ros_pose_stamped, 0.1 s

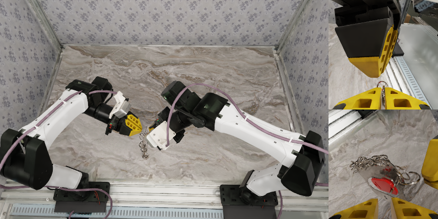R 144 32 225, -6 65 -75, 60 63 49, 11. L 152 81 243, -33 -91 -26, -94 28 20, 1. Camera -163 -17 925, 50 3 -87, 3 -100 -1
right_pose: {position: {x: 0.1442, y: 0.0324, z: 0.2247}, orientation: {x: -0.289, y: -0.891, z: -0.322, w: 0.139}}
right_gripper: {position: 0.0112}
left_pose: {position: {x: 0.1521, y: 0.0809, z: 0.2432}, orientation: {x: 0.523, y: -0.599, z: 0.295, w: 0.531}}
left_gripper: {position: 0.0007}

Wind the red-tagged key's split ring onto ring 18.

right_pose: {position: {x: 0.1421, y: 0.0404, z: 0.2324}, orientation: {x: -0.303, y: -0.833, z: -0.409, w: 0.217}}
right_gripper: {position: 0.0120}
left_pose: {position: {x: 0.1521, y: 0.0810, z: 0.2431}, orientation: {x: 0.523, y: -0.599, z: 0.295, w: 0.530}}
left_gripper: {position: 0.0000}
